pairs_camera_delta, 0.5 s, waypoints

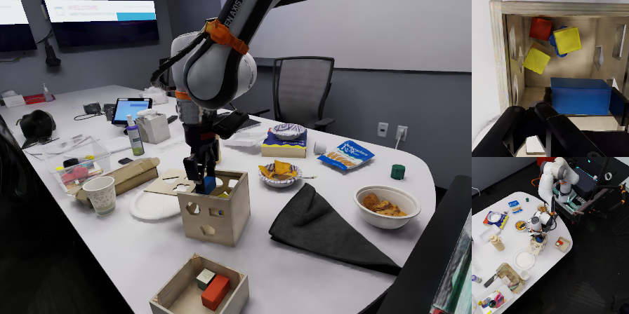R -75 66 682, 7 92 40, -35 39 -85, 59. Camera 483, -8 -90 -42

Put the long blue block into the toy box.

position x=-5 y=+23 z=+16 rotation rx=+1.5 ry=+0.5 rz=-0.2 grip=-40
